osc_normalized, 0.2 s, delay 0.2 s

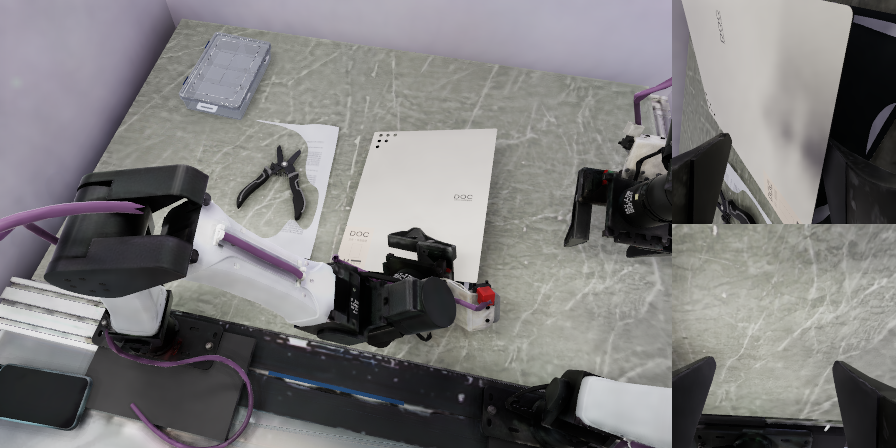R 258 -337 123, 32 2 -95, 3 -100 -1, 89. L 196 -77 90, 78 -45 -44, -58 -27 -77, 67. Camera -107 -7 717, 46 10 -88, 21 -98 0

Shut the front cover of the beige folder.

[0.000, 0.000, 0.000, 0.000, 0.000, 0.000, -1.00, 0.001, -0.030, -0.025, 0.120, -0.044, -0.047, -0.88]
